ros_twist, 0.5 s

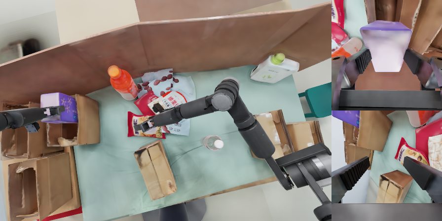R 574 -17 214, 4 71 -70, 25 -69 -68, 73. L 710 277 266, 26 -4 -96, 18 98 1, 59. Camera 526 -94 868, 11 -4 -99, -27 -96 0

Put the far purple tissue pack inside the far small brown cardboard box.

right_twist: {linear: {x: 0.000, y: 0.000, z: 0.000}, angular: {x: 0.00, y: 0.00, z: 0.00}}
right_gripper: {position: 0.074}
left_twist: {linear: {x: -0.013, y: -0.058, z: -0.002}, angular: {x: 0.00, y: 0.00, z: 0.00}}
left_gripper: {position: 0.053}
